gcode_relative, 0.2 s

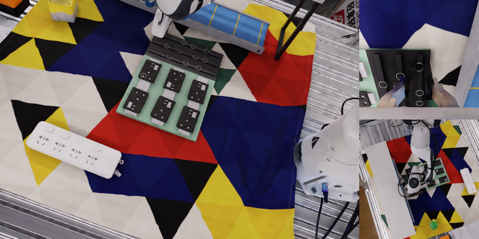R 530 -252 31, 1 0 -100, 1 -100 0, 15. Camera 399 423 743, -1 -49 -87, -94 -30 18

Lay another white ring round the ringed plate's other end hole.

G91 G1 X-2.9 Y36.4 Z3.7 A0.0 B0.0 C0.0 S10.3
